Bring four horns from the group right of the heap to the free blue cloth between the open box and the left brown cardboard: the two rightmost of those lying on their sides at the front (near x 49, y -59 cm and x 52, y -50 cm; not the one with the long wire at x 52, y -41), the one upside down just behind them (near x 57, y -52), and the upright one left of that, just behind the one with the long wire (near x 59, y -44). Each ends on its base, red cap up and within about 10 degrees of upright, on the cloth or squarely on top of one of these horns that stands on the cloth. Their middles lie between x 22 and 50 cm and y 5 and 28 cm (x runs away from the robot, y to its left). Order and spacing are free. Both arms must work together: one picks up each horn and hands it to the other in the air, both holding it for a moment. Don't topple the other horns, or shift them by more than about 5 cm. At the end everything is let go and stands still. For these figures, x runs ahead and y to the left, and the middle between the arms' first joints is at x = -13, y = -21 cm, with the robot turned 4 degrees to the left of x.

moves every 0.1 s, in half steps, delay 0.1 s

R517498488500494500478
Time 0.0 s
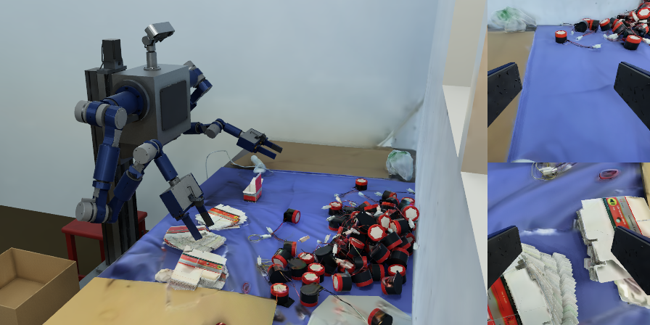C520 R469686602550585483466501406086e386675614 L540683785587536466464500407086e406668837

R533494473500488500479
R558490456500480500493
R577486442501474502500
R592484431501470502500
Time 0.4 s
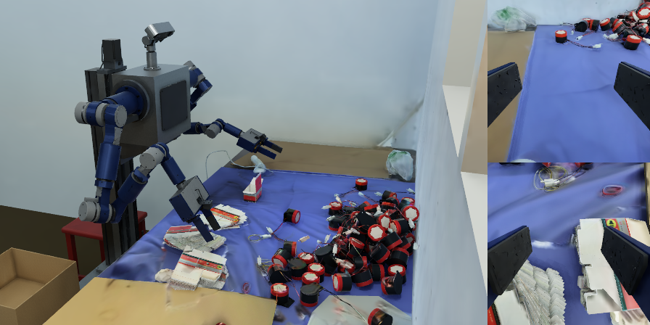C520 R478686595551585490478502403066e391672608 L540683785587536466464500407086e406668837

R601482425500466500500
R602486425500468500500
R603492427503470501500
R593512445503476501500
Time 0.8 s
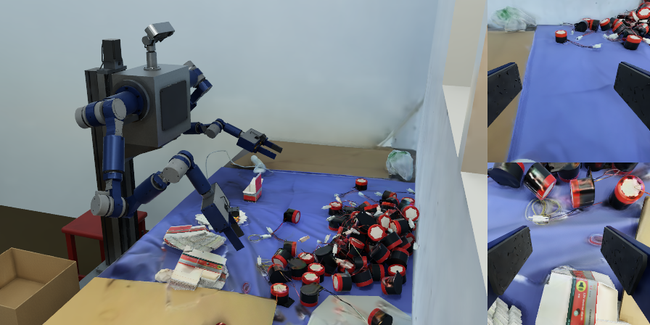C520 R500685580551586503503502400066e406661596 L540683785587536466464500407086e406668837

R578528463500484500500
R551530484499492498500
R526528497
R511514500
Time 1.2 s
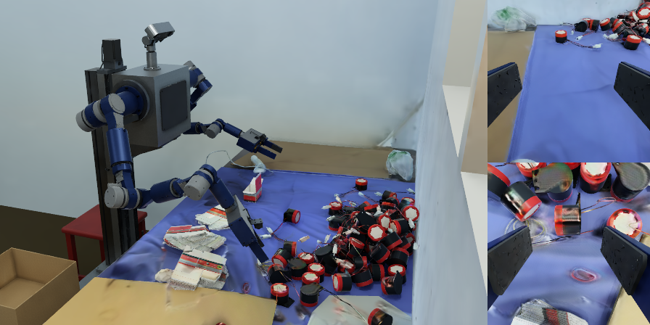C520 R514691574550586509513503401066e416653594 L540683785587536466464500407086e406668837

hold
R501496496
R501496496
R499496496
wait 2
R508510499
R515522499501498497500
